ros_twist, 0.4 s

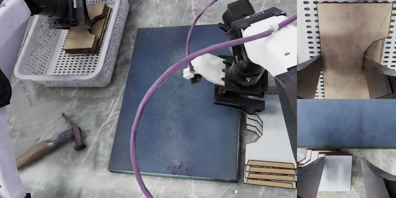R 328 -161 36, 2 31 -95, 100 -2 1, 61. L 579 328 48, 56 -3 -83, -3 -100 2, 67. Camera -19 -189 717, 43 33 -84, 13 -95 -30

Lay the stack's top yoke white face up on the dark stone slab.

right_twist: {linear: {x: -0.007, y: 0.000, z: 0.015}, angular: {x: 0.00, y: 0.01, z: 0.00}}
right_gripper: {position: 0.062}
left_twist: {linear: {x: 0.000, y: 0.000, z: 0.000}, angular: {x: 0.00, y: 0.00, z: 0.00}}
left_gripper: {position: 0.026}
